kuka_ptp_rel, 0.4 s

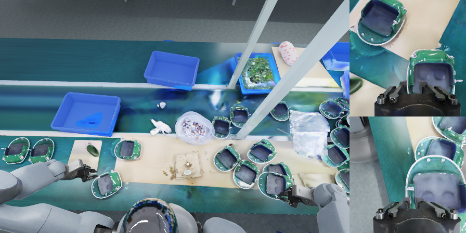R joints -29 -38 -40 98 31 20 -56, 167 -611 189, 7 13 -99, 96 -26 3, 13. L joints 80 48 9 -116 -68 -14 25, 276 401 113, 14 -29 -95, -90 -43 0, 25. Camera 77 -50 1233, 47 0 -88, 2 -100 1

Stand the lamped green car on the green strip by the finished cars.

R: PTP_REL {A1 9.37, A2 0.83, A3 -12.49, A4 -2.55, A5 -1.16, A6 5.29, A7 -0.90}
R: GRIP(0.0)
L: GRIP(26.3)
